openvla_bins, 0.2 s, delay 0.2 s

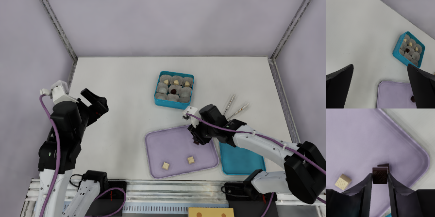R 146 120 958, -45 11 88, 60 -69 39, 24. L -245 -10 770, -7 -61 79, 84 -47 -29, 86. Camera 965, -3 -50 -86

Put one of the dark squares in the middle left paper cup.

120 112 134 128 129 130 42 128 128 128 128 128 128 255
